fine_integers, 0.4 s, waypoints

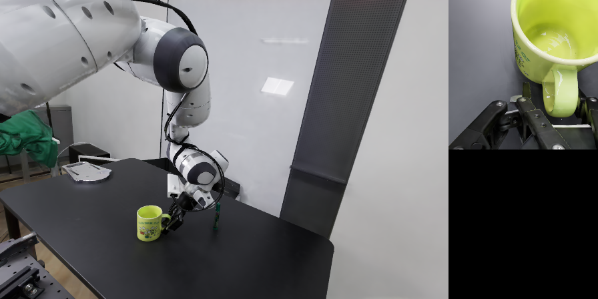R 521 102 31, -36 39 -84, 73 68 1, 45. Camera -14 -370 573, 85 43 -29, 48 -87 13
52113,10154,3063,-10349,-23947,-3081,4538

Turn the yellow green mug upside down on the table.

52534,10009,3195,-10507,-23883,-3067,4618
